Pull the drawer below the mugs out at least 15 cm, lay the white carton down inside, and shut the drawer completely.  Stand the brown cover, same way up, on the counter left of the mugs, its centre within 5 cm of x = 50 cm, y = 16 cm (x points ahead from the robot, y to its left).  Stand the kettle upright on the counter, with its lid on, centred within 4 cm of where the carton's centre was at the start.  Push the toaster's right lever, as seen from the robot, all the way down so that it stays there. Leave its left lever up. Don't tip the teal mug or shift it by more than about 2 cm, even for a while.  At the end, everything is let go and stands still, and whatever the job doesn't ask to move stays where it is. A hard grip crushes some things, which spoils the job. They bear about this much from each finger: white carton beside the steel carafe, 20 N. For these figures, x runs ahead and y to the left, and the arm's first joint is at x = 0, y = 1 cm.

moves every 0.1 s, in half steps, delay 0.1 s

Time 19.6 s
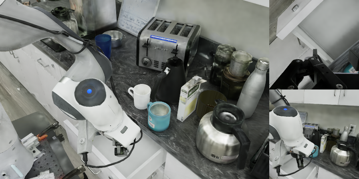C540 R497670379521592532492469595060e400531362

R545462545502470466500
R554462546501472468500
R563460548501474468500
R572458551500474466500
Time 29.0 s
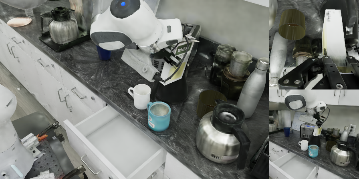C540 R537622424546578543440492579021e405532365

R391476465509524529500
R386480464508526531500
R389486467506524532500
R391502473504526532500
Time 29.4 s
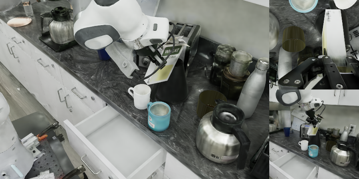C540 R524619420541582540451483585021e393532358

R390516476504528534500
R404522480503526530500
R408536487501528531500
R411548490501528531500
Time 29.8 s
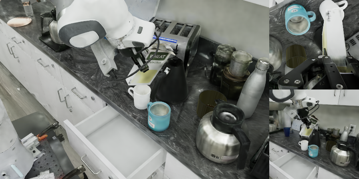C540 R511621417533587537464475590021e383533355

R416554493499528532500
R419562496499528532500
R422566499499528532500
R423570501499528532500
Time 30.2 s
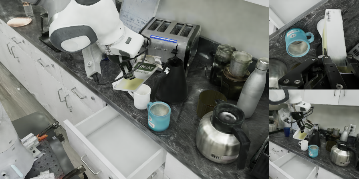C540 R500629418525591534478471593021e379534356

R441550499499522523500
R442552501501522525500
R440556504502524527500
R433568506501526531500
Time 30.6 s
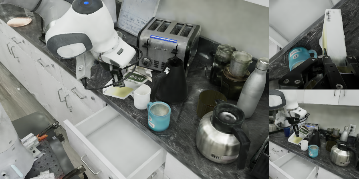C540 R492638418518593531490470595021e379534357

R447554504501522525500
R449558503500524527500
R449564503501528529500
R451564505501528529500
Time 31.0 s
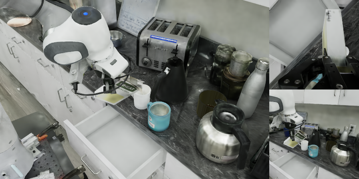C540 R484647419511595531502469595021e380533358

R454570502501532535500
R458574498500536540500
R465574496499538544500
R470574492500540548500
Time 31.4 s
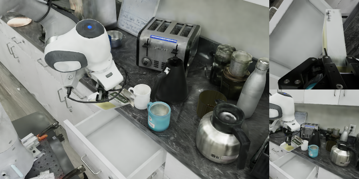C540 R478657419501595530519470594021e384532362

R480570489501542550500
R490564488501542550500
R499560490501542550500
R501558491501540550500
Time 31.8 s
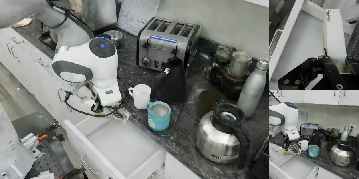C540 R473667416487594532541476588021e395531368

R504562492499540551500
R506566492499540551500
R509580495500538548500
R511590496500536546500
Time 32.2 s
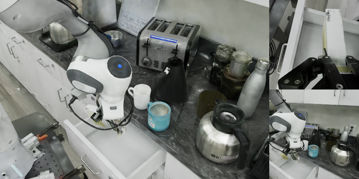C540 R473676413474590535560486579021e408532375

R512580498499530538500
R516586503500520527500
R518590511502514520500
R517588516505510515500
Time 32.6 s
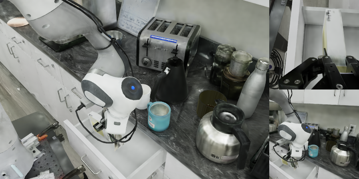C540 R473688412466586538571497570021e424537385

R514588519504508513500
R514582519505506509500
R514572519504504507500
R515554514504504505500
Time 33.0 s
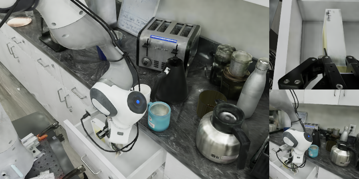C540 R474700413463585538572500569021e435543393

R514546512503506503500
R512538511505506503500
R509534510505506503500e537526499
R509532510505506503500
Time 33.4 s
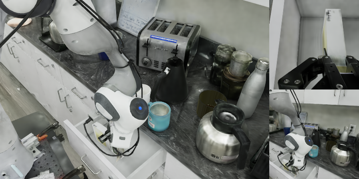C540 R475706413462584538572501570021e440548396

R509530510503506503500
R507528510503506503500
R507528510503506503500
R506526513504506501500
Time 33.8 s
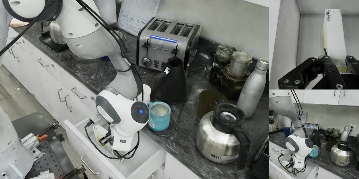C540 R475710413462584538572501570021e443550396

R505520511504506501500
R505514511505508503500
R505510511503508503500
R505508511503506503500
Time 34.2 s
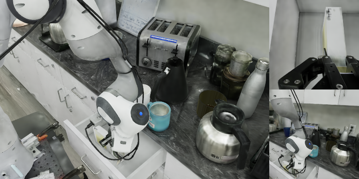C540 R475711413462584538572501570021e444552397

R504508511505506503519
R503508510503506503519
R502504506503504501516
R501502504503502501506
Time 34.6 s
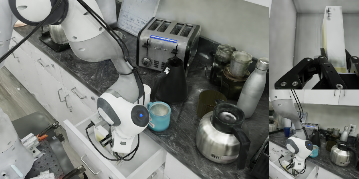C540 R476712414463584540573501568037e445553397

hold
R499496503
R496496501
R496496501
R496496501
R498496501
